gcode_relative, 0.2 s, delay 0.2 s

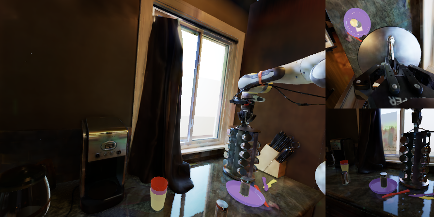R 536 -371 357, 1 1 -100, 97 -26 0, 16. Camera 38 563 501, 87 -49 -8, -48 -87 9

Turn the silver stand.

G91 G1 X0.0 Y0.0 Z0.0 A0.0 B0.0 C11.6 S0.0
